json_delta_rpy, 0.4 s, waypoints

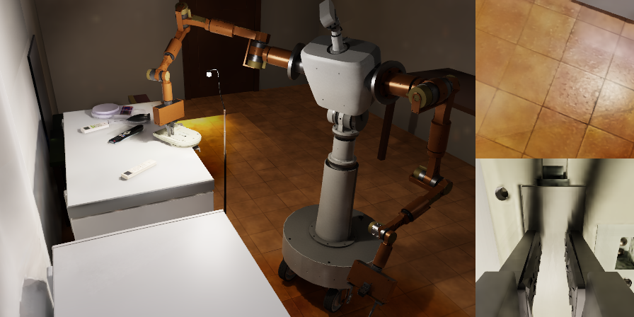R 576 -615 51, 0 0 -100, -99 -14 0, 11. L 528 457 -315, 49 -1 -87, 0 -100 1, 84. Base. Head -53 46. Camera 1598 947 850, -61 -65 -45, -73 69 0

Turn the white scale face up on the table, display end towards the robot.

{"right": {"position": {"x": -10.0, "y": -0.6, "z": 49.3}, "rotation": {"roll": 0.2, "pitch": 0.0, "yaw": 0.1}, "grip": 0.47}, "left": {"position": {"x": -0.1, "y": 0.0, "z": 0.0}}, "base": {"forward": 0.0, "left": 0.0, "turn_left": 0.2}, "head": {"pan": 0.1, "tilt": 0.0}}
